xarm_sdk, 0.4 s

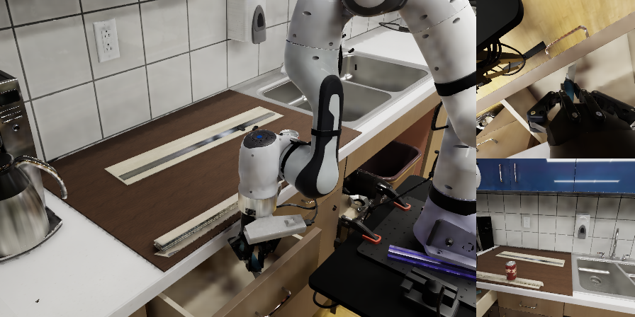R 342 284 99, -1 3 -100, 47 88 2, 28. Camera -171 959 881, 56 -67 -50, -77 -64 0
arm.set_servo_cartesian([342.3, 283.5, 98.6, 178.7, -1.4, 151.7])
arm.set_gripper_position(276)

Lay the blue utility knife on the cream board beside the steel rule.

arm.set_servo_cartesian([334.0, 281.5, 154.4, 186.7, -12.8, 152.1])
arm.set_gripper_position(3)
